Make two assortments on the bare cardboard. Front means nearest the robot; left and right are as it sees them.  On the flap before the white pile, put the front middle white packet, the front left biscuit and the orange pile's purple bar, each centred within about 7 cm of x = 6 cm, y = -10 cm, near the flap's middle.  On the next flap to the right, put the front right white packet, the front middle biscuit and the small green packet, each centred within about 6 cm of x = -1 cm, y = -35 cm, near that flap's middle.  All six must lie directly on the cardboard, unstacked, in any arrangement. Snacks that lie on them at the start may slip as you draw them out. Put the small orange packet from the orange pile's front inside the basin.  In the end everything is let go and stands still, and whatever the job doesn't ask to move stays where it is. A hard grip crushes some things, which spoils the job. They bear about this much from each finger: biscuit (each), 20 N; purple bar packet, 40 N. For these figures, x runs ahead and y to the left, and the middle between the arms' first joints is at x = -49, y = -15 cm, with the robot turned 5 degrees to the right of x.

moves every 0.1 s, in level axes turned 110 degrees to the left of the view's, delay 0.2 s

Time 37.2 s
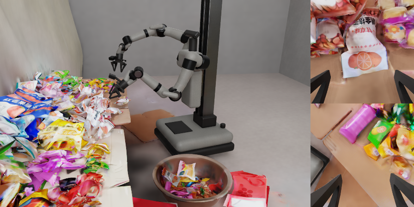C546 R607574361483597520577500564067e592495272 L499588399515562577598500481089e475588294

L506514509501493500500
L508520515500495500500
L505521519e517496503
L501512516e515496503
L504504511
L500500500500500500500
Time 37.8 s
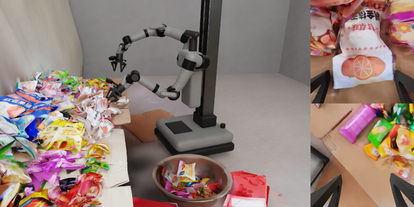C546 R607574361483597520577500564067e592495272 L501594403511563577599500486089e479588294

L500500500
L500498500
L500504503
hold
hold
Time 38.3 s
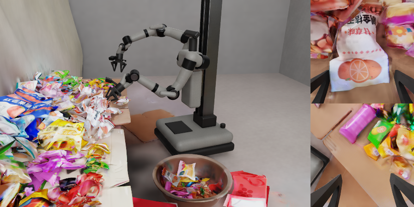C546 R607574361483597520577500564067e592495272 L502594404511563577599500486089e479587295

hold
hold
hold
L499500502
L498500504
L498501505
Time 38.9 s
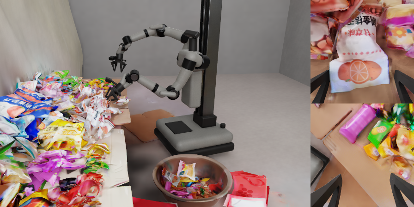C546 R607574361483597520577500564067e592495272 L502594405511563577599500486089e480587295

L500499506e510500500
L501500506e513500499
L505500504
L505503501500501499494
L500502500500500499494
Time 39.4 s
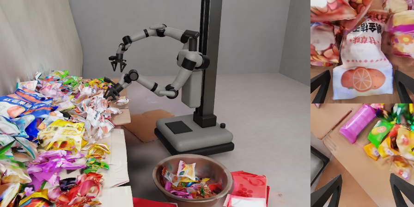C546 R607574361483597520577500564067e592495272 L501593407510562578599501487089e482586296

L500500499500500499488
L501501499500500499488
L502501499500501500488e508502497
L501501499500501500488e508502498
L502501499500500499494
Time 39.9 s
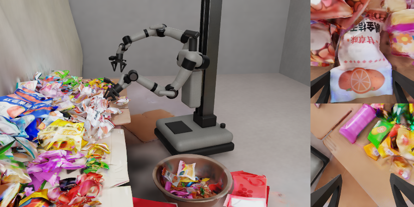C546 R607574361483597520577500564067e592495272 L502594408510561578599501486080e483586296

L501501499499500499494
L500501499499500500494
L501501499500500500504
hold
hold
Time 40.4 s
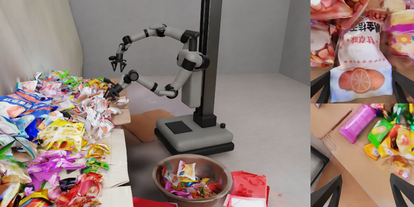C546 R607574361483597520577500564067e592495272 L502594408511561578599500487080e484586295

hold
hold
L499496490
L497492479502500500500
L495484464505501500500
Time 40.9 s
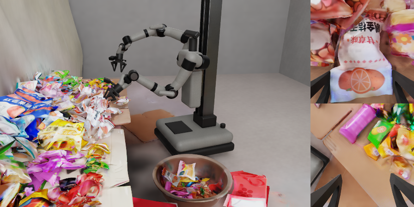C546 R607574361483597520577500564067e592495272 L501594406510562578599500487080e484588293

L493480455506500499500
L495478446508500499500
L499479440510501499500
L512493440509503499500
L523508443506504500500e501525446
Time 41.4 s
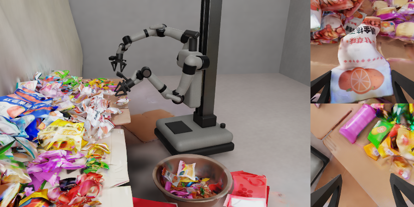C546 R607574361483597520577500564067e592495272 L501584386514552584599499485079e483598282

L544514460503508501500e509515461
L554510475501510500500
L560507488500512500500
L558504492500511500500
L540508497498506502500
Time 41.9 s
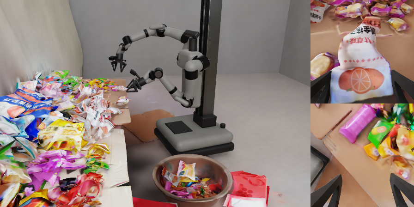C546 R607574361483597520577500564067e592495272 L526587363530547583594499467079e485606264

Re500500500 L519503500e510497502
L508506503499500501500e508498501
L506503502
L505503501
L500497502
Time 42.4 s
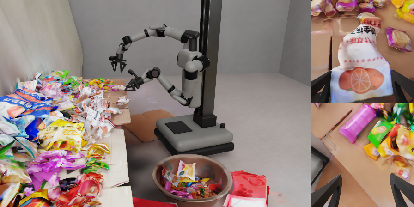C546 R607574361483597520577500564067e592495272 L537591362534550580592500461079e489605265

L499496502
L499496502
L499497502
L499497502
L499498502
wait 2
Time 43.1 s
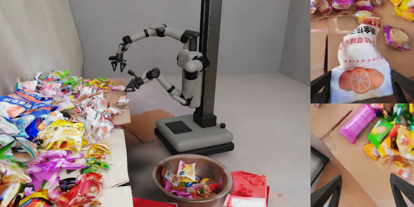C546 R607574361483597520577500564067e592495272 L538591362534550579592499461079e489605264

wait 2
L499506499500503500500
L498511499500505500500
L497515498499505501500
L500512498499503500500
L502505498500502500514
L502503498500501500511
L502503498499501500509e503501496
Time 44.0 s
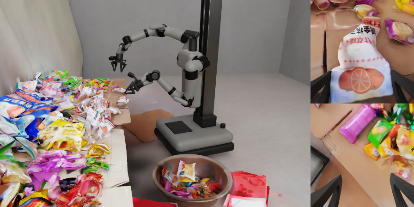C546 R607574361483597520577500564067e592495272 L536595363537550578591500458081e486606264

L502502498e504501496
L502502498
L502502498
L501502498
L500502499
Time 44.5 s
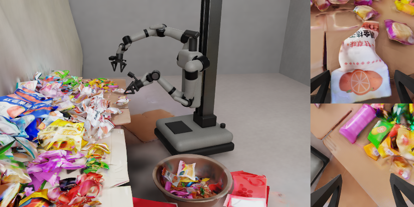C546 R607574361483597520577500564067e592495272 L537595363537550578590500457089e486606263

L500502499
hold
hold
hold
hold
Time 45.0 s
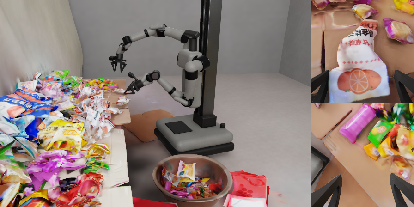C546 R607574361483597520577500564067e592495272 L537596362538550578590500456089e486606263

hold
L499489501503500499500
L497478502505501498500
L486462503505510497500
L475453504504519498500
R496502503501505501485 L453459501504520501500
R493505505502511501485 L446473493502519504500
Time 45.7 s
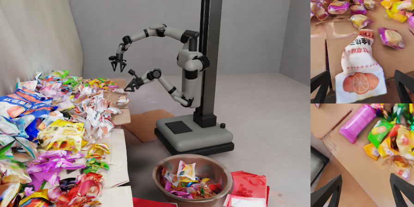C546 R607574361483597520577500564067e592495272 L534587362547547575586497448089e480605266

R485509509503519502492 L433486490500517507500e362440512
R480512511503525503500 L422483489499518507500e357418494
R477514513503529504500 L409476490500518507500e369409478
R476517513503530503500 L410475487499519507500e396411464
R475519513502530503500 L417479483498520507500e425422457
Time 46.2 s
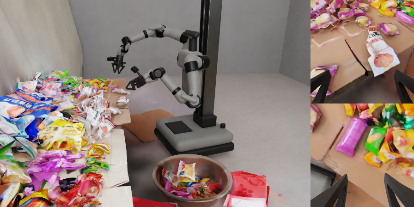C546 R601577365489594531595501531051e593498275 L507578360566548558567498425089e436587271

R476521512502529504500 L426487484498519507500e453441459
R483525513502519502500e502518516 L437500486495516506500
R490528513501509501500 L445500487495515504500
R495524509500503501500 L456497492498510503500
R498517505 L467497495499507502500
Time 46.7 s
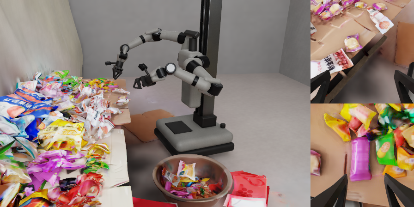C546 R593586371498593537600505494051e593503281 L475568354576554536542501409089e410562258

R501506504 L487500496499505501500
R500500503 L494499501
R499499503 L500498501
R499499503 L501497501
R499499502 L501497501
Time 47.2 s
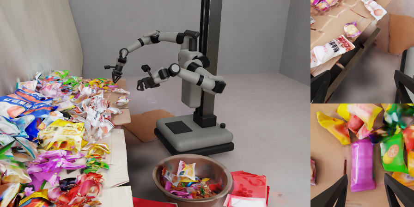C546 R592592372498593537599506492051e593507284 L463568352578556528535499406089e409559254

R499499502 L500497501
R499499502
hold
hold
hold
hold
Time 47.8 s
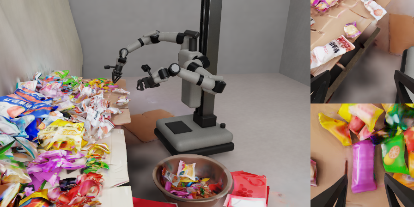C546 R592592373498593537600506492051e593508285 L463567352578556528534500406089e409559254

hold
R501507504
R501515508
R499519507
R497519504
R497513504
R499509503
R498507502
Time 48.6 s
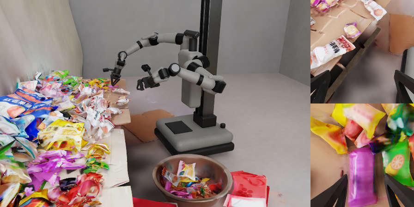C546 R592598376499593537599505491051e592511288 L463567352578556528534500406089e409559254

R499507502
R499507501
R499506500
R499505500
R499505499
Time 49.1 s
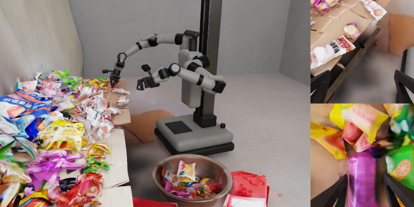C546 R592600377499593538599505491051e591513289 L463567352578556528534500406089e409559254

R498505498499500500495
R498505498499500500495
R498505498499500500492
R497505498499499501492
R497504499499499501492
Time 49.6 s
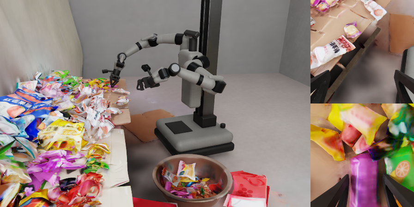C546 R593600378499593538599505491046e591513289 L463567352578556528534500406089e409559254

R496504499499499501492
R496504498499499501492
R495505498499499501492
R495504498499499501495
R495504498499499501495
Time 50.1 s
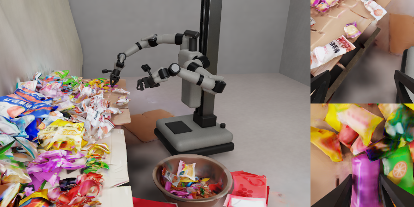C546 R593600378500592538599504490038e591513290 L463567352578556528534500406089e409559254

R495504498499499501506
R495504499
R495503499
R496503498
R496503498
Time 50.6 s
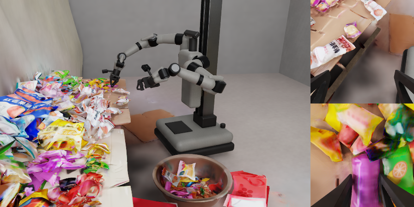C546 R593600378500592538599504490038e591512289 L463567352578556528534500406089e409559254

R495503499
R495503499
R495503499
R496496491
R495489484
R484471486500496501500
R479455495501493499500
R464456508503486498500
R447469515504480499500
R434484515503475499500
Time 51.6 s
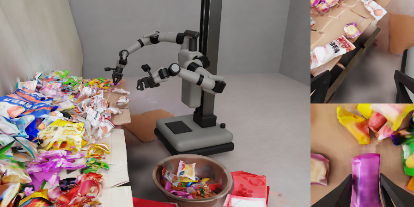C546 R584592374494593537600506500038e591507286 L463567352578556528534500406089e409559254

R430488514502474500500
R434487515503476499500
R437488516503477499500
R438490516503476499500
R436491516503476499500
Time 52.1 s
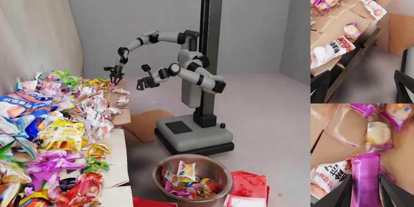C546 R552586381478591535591506541038e580506292 L463567352578556528534500406089e409559254

R436494515502476499500e467510518
R435496515502476499500e463513518
R437500514502477500500
R437502514502477499500
R437503515503477500500
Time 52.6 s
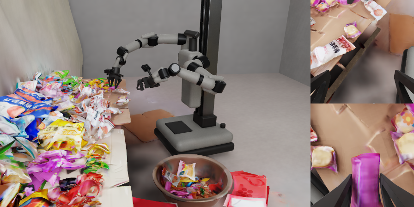C546 R519583389465590526566504575038e562510301 L463567352578556528534500406089e409559254

R436505513503477500500
R457516507501485500500
R478523501500493500500
R492515500e495509503
R506503504e505502502
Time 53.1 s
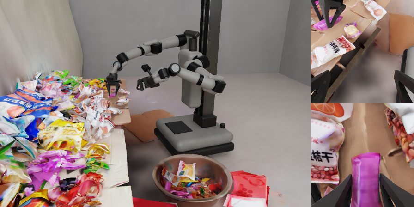C546 R490590393457589514535502594038e536519304 L463567352578556528534500406089e409559254

R509496505502502499500
R508496505502502498500
R507494506502502498500
R508494506502502499500
R504496503
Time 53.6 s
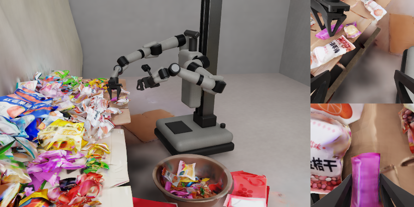C546 R491592394457589514535502594038e535522305 L463567352578556528534500406089e409559254

R501498501
R503499503
R503499502
hold
hold
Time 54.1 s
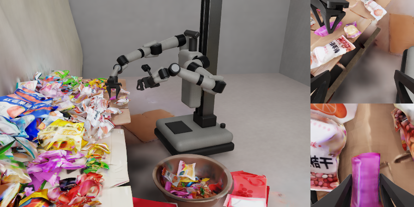C546 R493590395457589516536501593038e536521305 L463567352578556528534500406089e409559254

hold
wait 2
R498506499500497500500
R497512499500495500500
R498515499499496500500
R497515497
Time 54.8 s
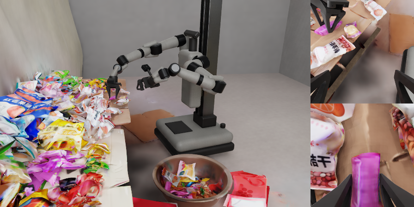C546 R493591395458589516535500594038e535521305 L463567352578556528534500406089e409559254

R495509496499498500514
R496504497500498500511
R497503498500499501507
R497501499
hold
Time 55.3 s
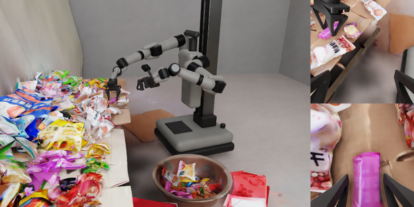C546 R492595394457589514532501595048e534523305 L463567352578556528534500406089e409559254

R502501502
R501501501
hold
hold
hold
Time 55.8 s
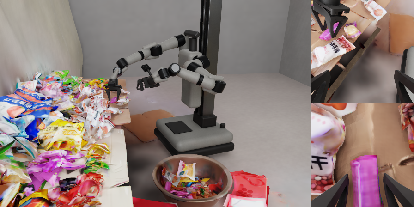C546 R492595394457589514532501595048e535523305 L463567352578556528534500406089e409559254

R504490498
R509479497
R521460499500503498500
R531449500500508497500
R550466496499515496500
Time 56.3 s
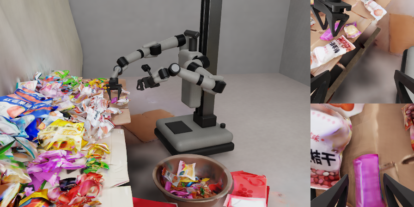C546 R493591393456589513531502595048e540521305 L463567352578556528534500406089e409559254

R565486493498521495500
R578501491496524494500
R579499492497525494500
R574496491497524494500
R571497490496523494500
